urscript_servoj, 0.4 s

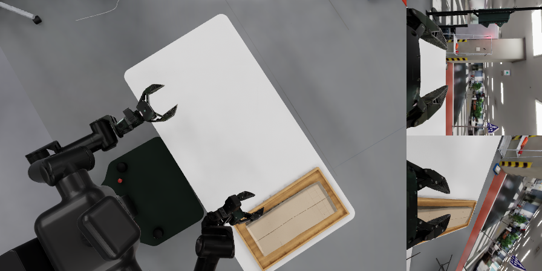R joints -12 -39 20 -133 -63 68 -65, 495 -244 179, 83 -21 -52, 4 -90 44, 60. L joints 38 16 9 -127 17 -9 7, 418 325 226, 100 7 5, 7 -100 0, 94. Camera 387 32 1440, 4 6 -100, 87 -50 0
servoj([-0.2120, -0.6789, 0.3457, -2.3189, -1.0975, 1.1846, -1.1260]) # right
rq_move(94) # right
servoj([0.6617, 0.2776, 0.1507, -2.2182, 0.2935, -0.1487, 0.1157]) # left
rq_move(0) # left

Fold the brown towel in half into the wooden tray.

halt
